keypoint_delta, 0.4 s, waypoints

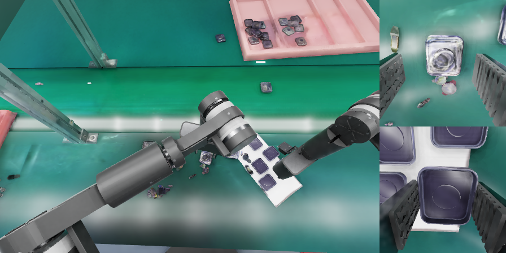R 278 590 143, 0 100 1, 84 0 54, 40. L 37 586 189, 0 100 0, 97 0 -25, 54. Camera 636, -2 90 43, 100 2 0

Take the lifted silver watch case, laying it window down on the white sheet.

R501506500512499507486500491 L500505499496499501505500499
